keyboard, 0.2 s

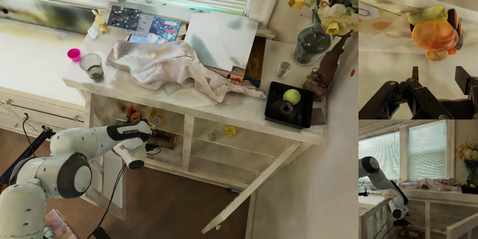R -235 1175 599, -15 44 88, -99 -1 -17, 54. Camera 887, 0 89 45, 100 0 0

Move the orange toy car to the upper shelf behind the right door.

> d3 f3 s3 q3 z34
